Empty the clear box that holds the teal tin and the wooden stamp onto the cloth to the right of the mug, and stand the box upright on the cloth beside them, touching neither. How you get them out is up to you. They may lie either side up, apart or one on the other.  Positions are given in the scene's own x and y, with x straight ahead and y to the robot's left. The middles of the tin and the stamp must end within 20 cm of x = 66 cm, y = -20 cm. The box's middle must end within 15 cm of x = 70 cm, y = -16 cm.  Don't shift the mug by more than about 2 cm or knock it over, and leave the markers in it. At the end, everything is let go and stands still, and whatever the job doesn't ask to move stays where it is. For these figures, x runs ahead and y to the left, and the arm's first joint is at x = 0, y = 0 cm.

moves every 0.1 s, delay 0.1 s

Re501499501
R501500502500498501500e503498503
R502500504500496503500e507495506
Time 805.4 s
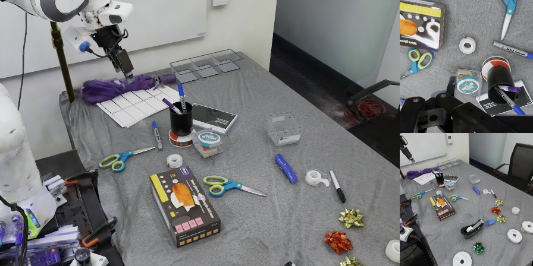C538 R442638486523597505448508585088e343550400

R504499507499494504500e512492510
R507498511500491506500e518488514
R510497515500489509500e525485519
R514496518500487511500e531482524
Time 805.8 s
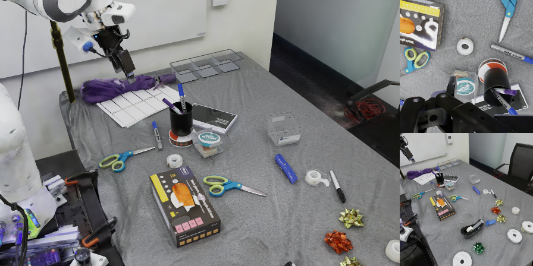C538 R442639487519598506442507581088e346549402

R517497519500486512500e537481529
R520498521501484514500e543480532
R522499523502482515500e548481534
R526501524503480516500e554482536
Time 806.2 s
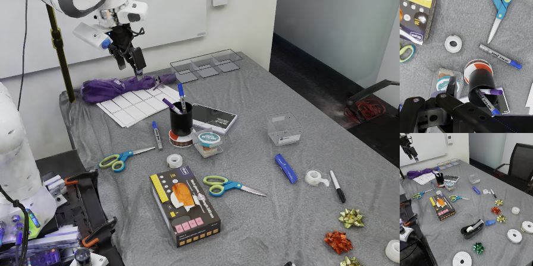C538 R446639492508599509430499571088e355544409

R529502525504479516500e559485537
R533504526506478516500e564488538
R537507527507478516500e568492538
R540509526509477515500e571496537
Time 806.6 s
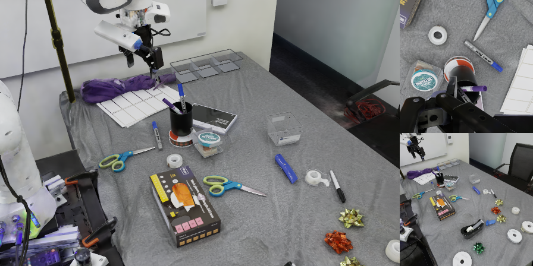C538 R454641498493599514417486555088e369541418

R544512526511477515500e574501536
R547515525514477514500e576506534
R550518523516477513500e577512532
R552521521517477511500e578517530
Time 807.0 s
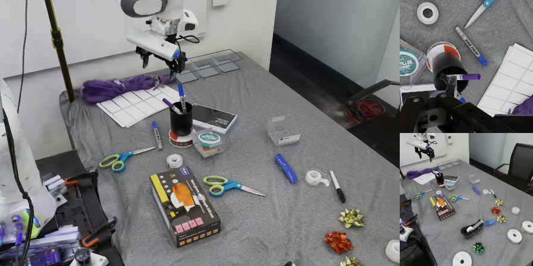C538 R466646504477595522410470533088e388541427

R553524519518478509500e577522528
R553527518520478508500e576528525
R554529516521479507500e575533521
R554531513522480505500e573537518
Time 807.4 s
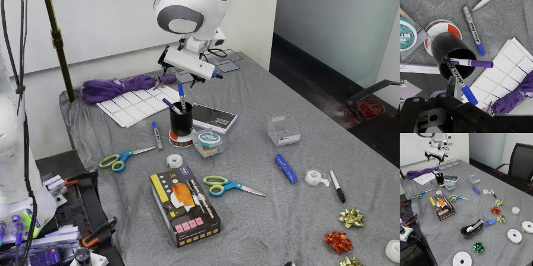C538 R479655507464588532408460507088e407547433

R554533510523482503500e570541515
R553535507523483502500e566544512
R550536504523484500500e561546509
R548536502523485499500e557548507
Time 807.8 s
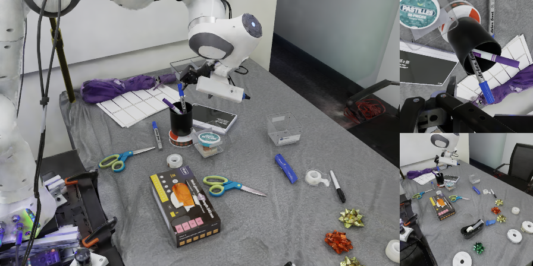C538 R493667508457579543410460483088e425557437

R545536500522486498500e552549504
R542535499522487497500e547548502
R539533498521489496500e542547501
R535531497519490495500e537545500
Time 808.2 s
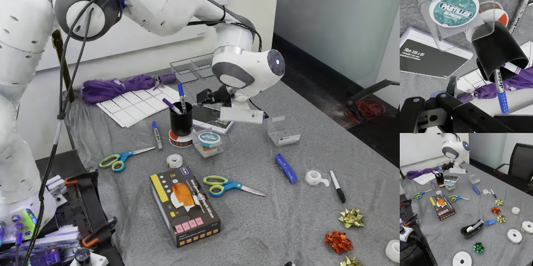C538 R504679506453571553412468465088e438569438

R531528496517491495500e532542499
R527524497516492495500e527539498
R524520497514493495500e523535498
R520516498512494496500e519530498
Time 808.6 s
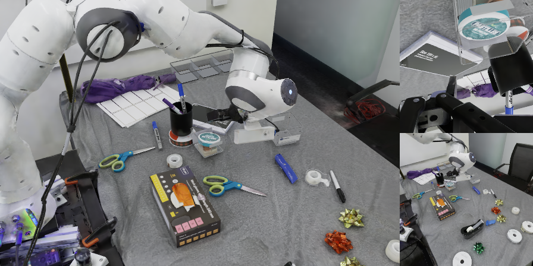C538 R510689504453565559414478455088e446579438

R516511499510495497500e515525498
R513505500508497498500e510518498
R510500501506498499500e507512499
R508497501504498499500
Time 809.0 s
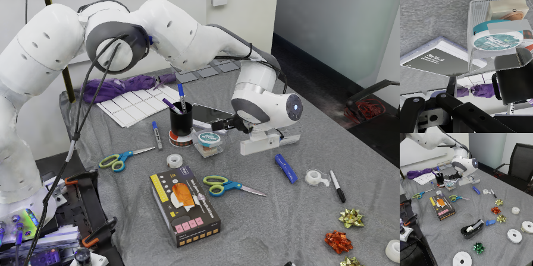C538 R513693503452563562414483451088e449584437

R506495501503499500500
R505495501503499500500
R505495501
R504496501
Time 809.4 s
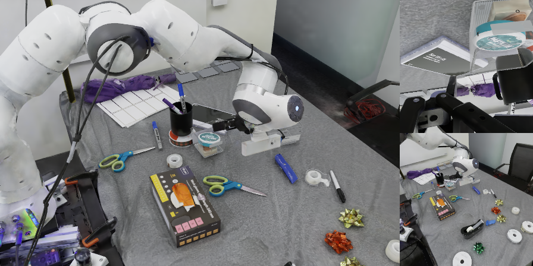C538 R513693503452562562415484451088e449585437

R504497500
R503499500
hold
hold
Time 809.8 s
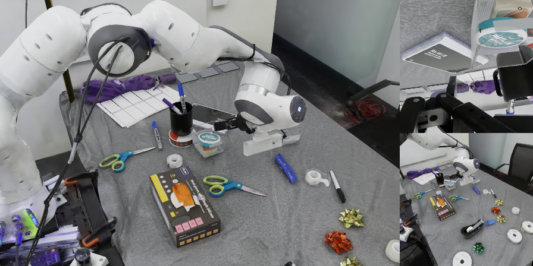C538 R515692503452561563415485450088e450586437

hold
hold
hold
hold
R498504513500502500480
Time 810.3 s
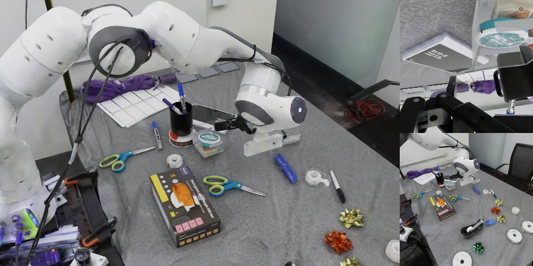C538 R515692503452561563415485450088e450586438

R497509526500504500480
R494520533499506500463
R492530535498507499473
R490534527497506500472
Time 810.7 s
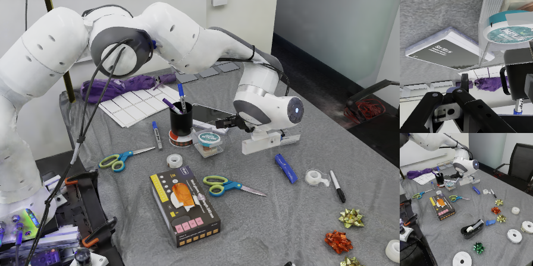C538 R514695510454559566413486452055e450588439

R490532518497505500481
R493525509497504500488
R495518504498503500500
R497512502498503499495
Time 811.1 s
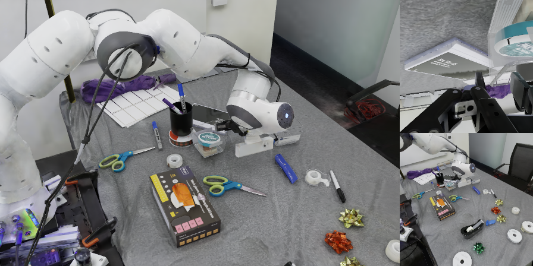C538 R511703515454560566413484454033e451591442

R498508502498502499500
R499506502498502498500
R499504502
R498504502
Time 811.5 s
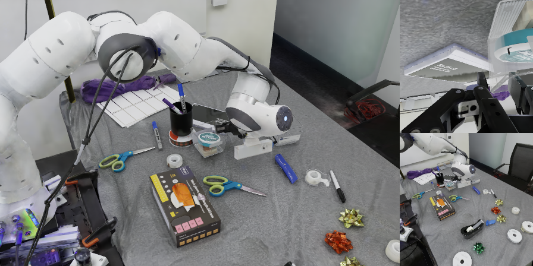C538 R511704515455560566412484455031e451592442

R498504502
R498504502
R497503502
R496501500
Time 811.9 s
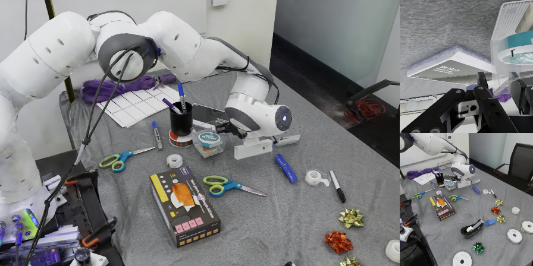C538 R512705515456561566412485456031e451592442

R497499499
R498497499
R499496499500500500470
R499496499500500500470
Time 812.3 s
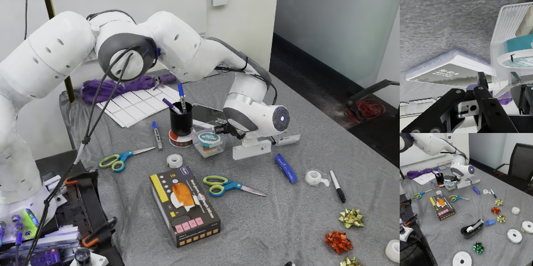C538 R511706516457561566411485456027e451591443

R499498499500500500473
R499499499500500500483
R500500499500500500493
hold
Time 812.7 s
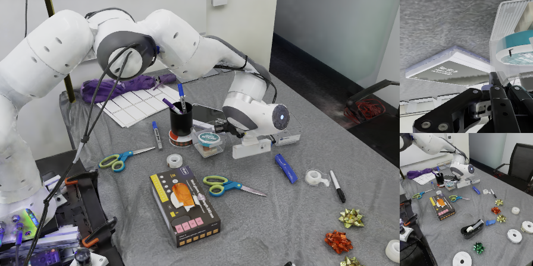C538 R511705515457561566411485456004e450589442

R502489494498500499500
R504477489496501497500
R509471476492502495497
R512469465489502493497
R512471459486502493497
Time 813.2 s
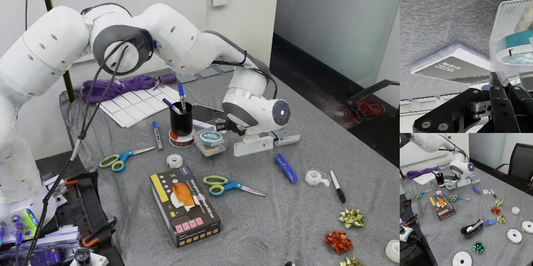C538 R514700511461566564410488458004e448585442

R511477455485503493497
R511483454484504493497
R511488453484504493497
R507492465487503496497
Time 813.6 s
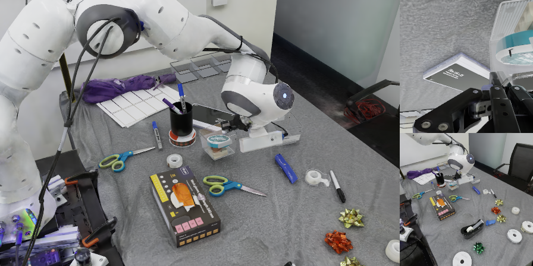C538 R519694497470577556408491462004e443576440

R508494465487503496497
R510496463487503495497
R513496457485504494497
R510495466488503496497
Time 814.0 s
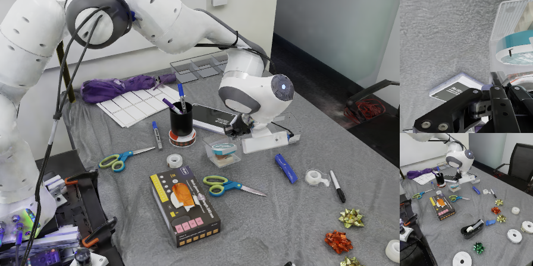C538 R523693486476585548406493466004e440572439

R511495465488504496497
R513496463487504495497
R515497457485504494497
R511497466487503495497
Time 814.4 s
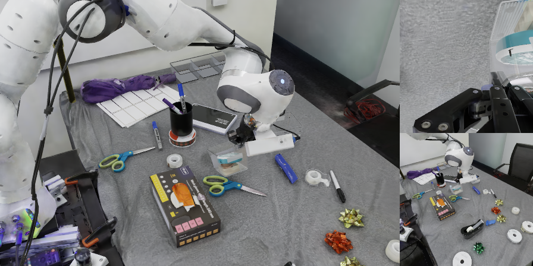C538 R527693474483591539405495470004e438569439

R512497466487504495497
R513498464486504495497
R516499458484505494497
R513498467487504495497
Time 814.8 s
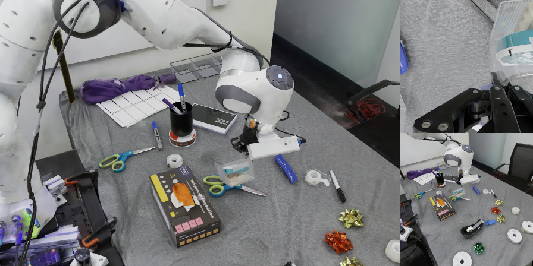C538 R531693463490596528404498473004e437568439

R513499466487504495497
R514500464485504495497
R517501458483505494497
R513500470487504495497
